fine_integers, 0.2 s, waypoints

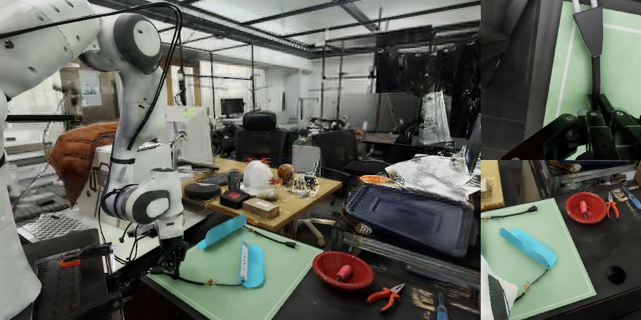R 367 164 17, 1 0 -100, 88 48 0, 7. Camera 146 -540 552, 55 80 -23, 82 -57 -2
36714,16410,1731,15967,26965,-16,719

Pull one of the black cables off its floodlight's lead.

35545,17368,2731,15610,27271,15,49
